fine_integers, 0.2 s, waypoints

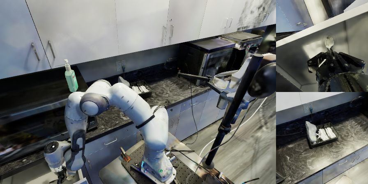R 342 459 70, 6 6 -100, -85 52 -2, 9. Camera -302 401 1071, 61 -55 -57, -66 -75 1
34225,45858,6989,-14902,26669,347,854

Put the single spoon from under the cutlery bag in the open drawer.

34793,46128,5221,-14733,26551,-99,0
